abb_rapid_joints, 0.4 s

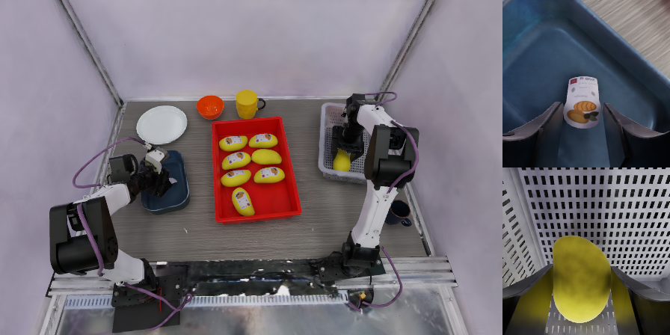R joints -12 118 89 -53 1 5, 378 -382 52, 13 -4 -99, -28 -96 1, 54. L joints 6 88 38 2 34 33, 348 266 55, 60 -49 -63, -63 -78 0, 41. Camera -162 21 923, 52 -6 -85, -11 -99 0
T_ROB_R: MoveAbsJ [-12.1,118.0,89.0,-53.3,1.1,4.6], vmax, fine, tool0;
T_ROB_R: g_MoveTo 54.4;
T_ROB_L: MoveAbsJ [6.4,88.2,38.1,1.6,33.7,32.5], vmax, fine, tool0;
T_ROB_L: g_MoveTo 40.9;

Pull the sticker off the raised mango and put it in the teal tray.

T_ROB_R: MoveAbsJ [-12.0,119.3,87.9,-48.1,1.1,4.6], vmax, fine, tool0;
T_ROB_R: g_MoveTo 14.7;
T_ROB_L: MoveAbsJ [6.7,88.7,37.7,2.1,34.7,33.1], vmax, fine, tool0;
T_ROB_L: g_MoveTo 0.0;
